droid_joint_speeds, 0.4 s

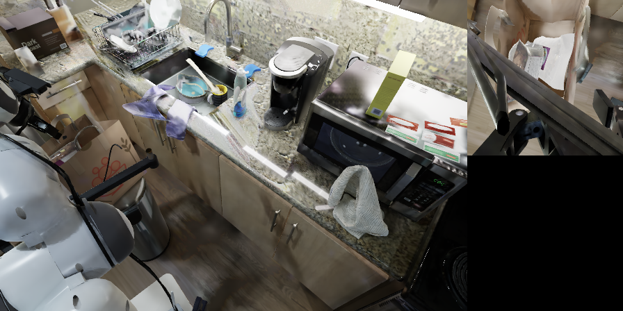R joints 84 38 10 -58 -22 106 -108, 789 -63 271, 21 -23 -95, -90 -42 -10, 47. Camera -6 -142 889, 47 -39 -79, -63 -78 0

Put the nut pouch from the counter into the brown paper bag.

done
